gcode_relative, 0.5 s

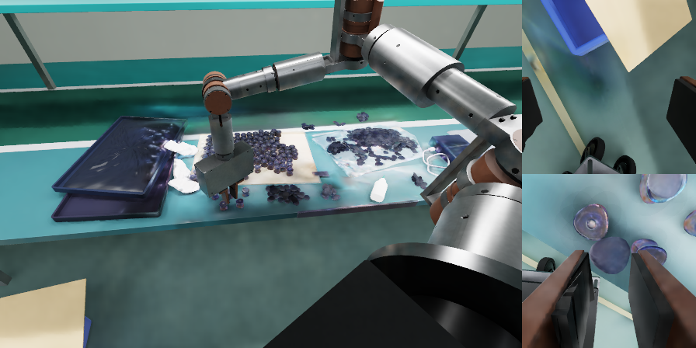R 566 -248 64, 0 0 -100, 11 -99 0, 19. L 563 459 -35, 24 2 -97, 64 -76 15, 72. Base. Head -35 43. Camera 138 -45 582, 59 -43 -68, -58 -81 0

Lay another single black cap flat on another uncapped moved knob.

T1 G91 G1 X-7.5 Y14.1 Z-1.2 A0.1 B-0.1 C-0.4 S13.8
